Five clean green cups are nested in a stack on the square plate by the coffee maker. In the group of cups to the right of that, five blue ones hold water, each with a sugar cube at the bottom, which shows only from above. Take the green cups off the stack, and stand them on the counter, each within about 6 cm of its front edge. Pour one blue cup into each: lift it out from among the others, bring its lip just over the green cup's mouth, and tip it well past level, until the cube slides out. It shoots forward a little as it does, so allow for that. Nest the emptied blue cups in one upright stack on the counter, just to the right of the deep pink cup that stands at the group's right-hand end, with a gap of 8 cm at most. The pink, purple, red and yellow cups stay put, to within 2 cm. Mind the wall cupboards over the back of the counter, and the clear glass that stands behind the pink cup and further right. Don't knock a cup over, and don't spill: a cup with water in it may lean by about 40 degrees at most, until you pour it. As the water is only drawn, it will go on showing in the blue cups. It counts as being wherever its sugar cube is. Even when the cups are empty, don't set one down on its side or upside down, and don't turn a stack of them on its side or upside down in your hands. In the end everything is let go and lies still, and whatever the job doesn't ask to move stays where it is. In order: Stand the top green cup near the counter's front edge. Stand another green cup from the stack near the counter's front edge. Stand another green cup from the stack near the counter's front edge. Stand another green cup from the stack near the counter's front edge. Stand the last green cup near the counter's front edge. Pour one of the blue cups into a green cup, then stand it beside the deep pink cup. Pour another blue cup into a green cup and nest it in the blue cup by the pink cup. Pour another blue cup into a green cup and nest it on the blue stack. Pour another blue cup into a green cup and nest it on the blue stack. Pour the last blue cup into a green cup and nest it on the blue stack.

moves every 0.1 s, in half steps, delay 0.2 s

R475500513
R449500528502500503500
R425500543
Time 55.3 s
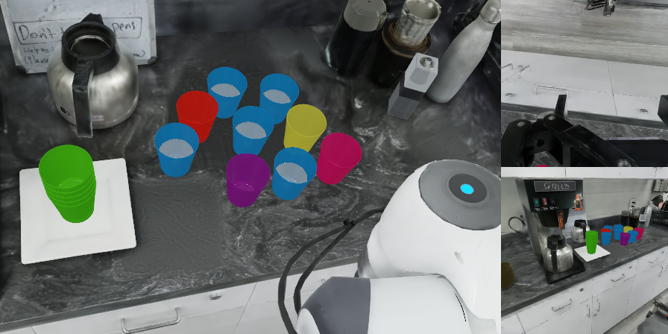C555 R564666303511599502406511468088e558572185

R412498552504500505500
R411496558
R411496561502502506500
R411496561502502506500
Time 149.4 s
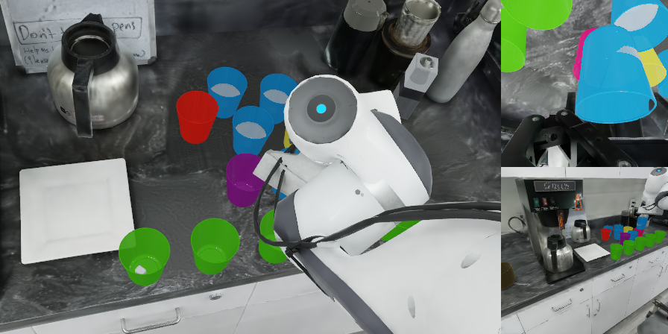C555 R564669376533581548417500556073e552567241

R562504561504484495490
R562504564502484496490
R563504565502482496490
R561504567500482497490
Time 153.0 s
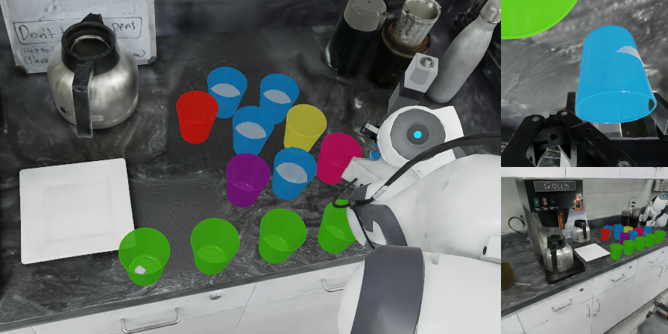C555 R603697400531579554413500550073e559587276

R500498500500500500515
R499498498500500500515
R499498498500500500510
R498474497
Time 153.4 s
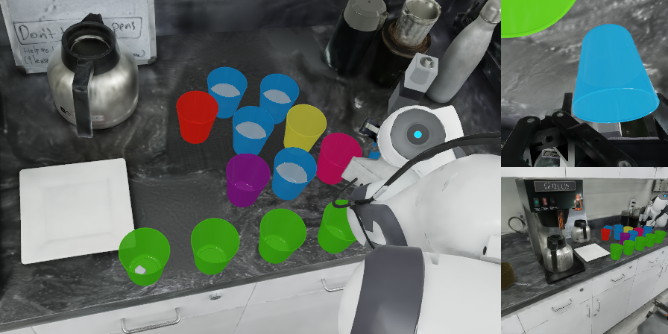C555 R603697400531578554413500550083e559587276

R496448495
R475434493498498501500
R457430489496496501500
R435446483494494499500
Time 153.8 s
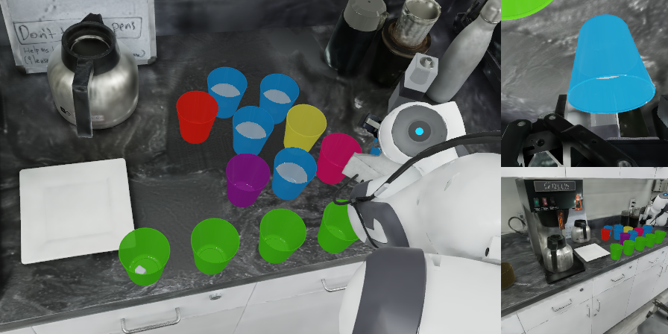C555 R603693402531577555413499550088e558587275

R421466476492492499500
R410486469492492499500
R408500466492492499500
R410504465493494500500
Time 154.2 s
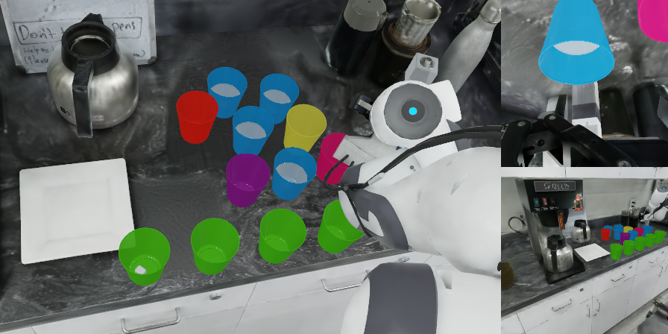C555 R594684404529577557412498547088e556583271

R415504466493496500500
R416502467493498500500
R418502466493498498500
R416500467493498498500
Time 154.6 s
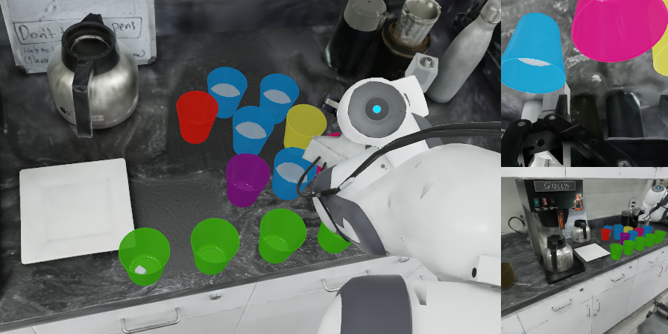C555 R579684403526577558409498542088e552581269

R417502469494496499500
R417500469494496499500
R420502469494496499500
R422502468494498499500
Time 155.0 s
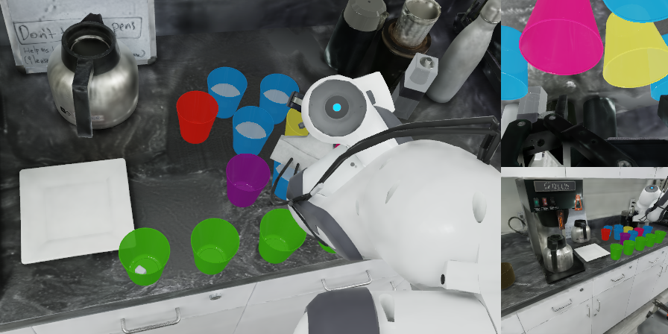C555 R565684403524577559408499539088e547580268

R420500469494498499500
R421502471493498498500
R421502471493496498500
R449502475495498496500
